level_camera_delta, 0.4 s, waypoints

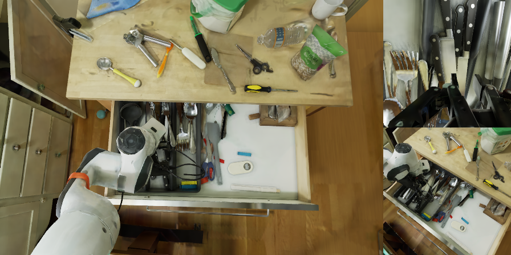R -157 982 115, -1 100 7, -100 0 -9, 30. Camera 1127, 0 98 19, 100 0 0

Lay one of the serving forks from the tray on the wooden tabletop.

R599531589491494499496
